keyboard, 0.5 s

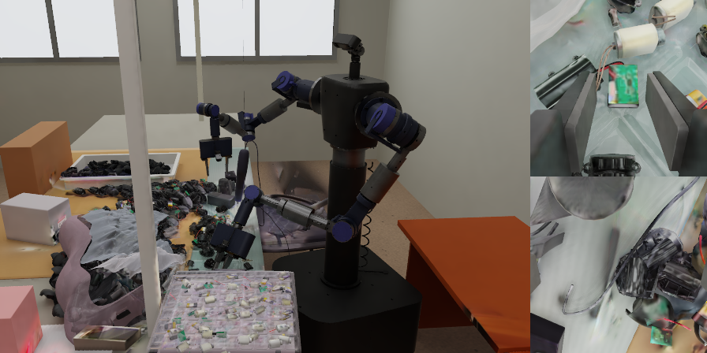R -238 775 2192, 2 100 -2, -94 1 -35, 90. L -166 868 1400, -39 77 -51, -80 0 61, 28. Camera 892, 0 34 94, 100 0 0

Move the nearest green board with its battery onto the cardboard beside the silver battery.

L> a1 f3 s1 x2
